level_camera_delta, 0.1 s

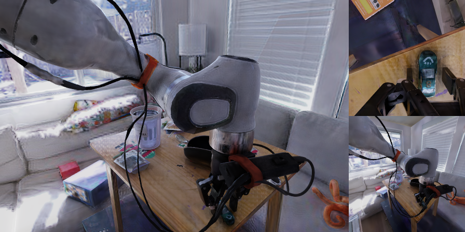R 107 398 385, -1 100 -2, -94 -2 -34, 48. Camera 415, -1 38 92, 100 2 0

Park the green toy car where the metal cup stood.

R497504503503502499496
